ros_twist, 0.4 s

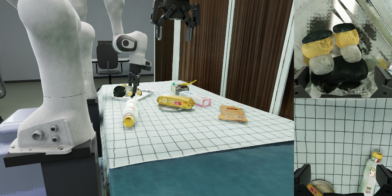R 325 -260 309, -3 -1 -100, -100 1 3, 85. L 271 249 40, -19 -3 -98, 14 -99 0, 85. Camera 105 -795 280, 23 94 -26, 97 -24 -1

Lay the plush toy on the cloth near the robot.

right_twist: {linear: {x: 0.000, y: 0.000, z: 0.000}, angular: {x: 0.00, y: 0.00, z: 0.00}}
right_gripper: {position: 0.085}
left_twist: {linear: {x: 0.000, y: 0.000, z: 0.001}, angular: {x: 0.00, y: 0.00, z: -0.01}}
left_gripper: {position: 0.041}
